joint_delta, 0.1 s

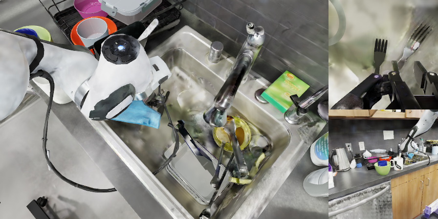R joints -28 34 18 -116 -9 159 -34, 631 -92 -65, 17 7 -98, -47 88 -2, 29. Camera 417 -356 560, 34 30 -89, 65 -76 0

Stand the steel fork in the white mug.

R477525521505525525495500
